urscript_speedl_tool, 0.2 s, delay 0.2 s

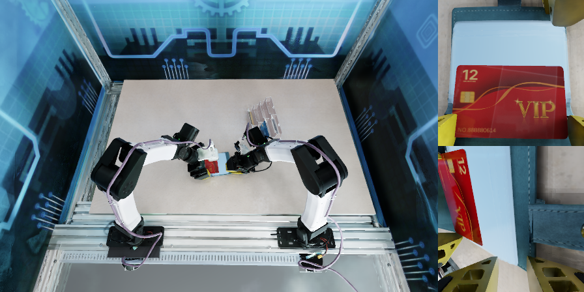R 36 934 420, -69 73 -6, 72 69 6, 22. L -64 933 446, 52 85 7, 14 0 -99, 84. Camera 953, -1 87 50, 100 1 0

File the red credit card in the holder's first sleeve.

speedl(in_tool([0.000, 0.000, 0.000, 0.00, 0.00, 0.00]), a=5) # right
rq_move(196) # right
speedl(in_tool([0.004, 0.001, 0.004, 0.00, 0.00, 0.00]), a=5) # left
rq_move(55) # left
